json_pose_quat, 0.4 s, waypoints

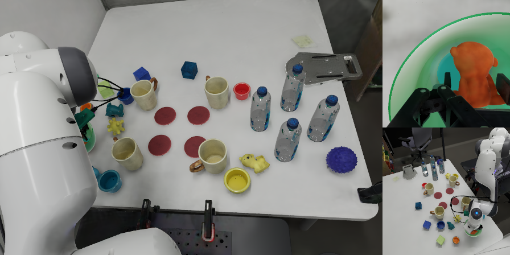R 476 442 30, -12 7 -99, -87 48 14, 61. Camera 16 -196 856, 53 18 -83, 8 -98 -17
{"arm": {"position": [0.476, 0.442, 0.030], "rotation": [0.035, 0.507, -0.859, -0.061], "gripper": 0.061}}

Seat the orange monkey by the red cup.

{"arm": {"position": [0.474, 0.439, 0.032], "rotation": [0.039, 0.508, -0.858, -0.060]}}
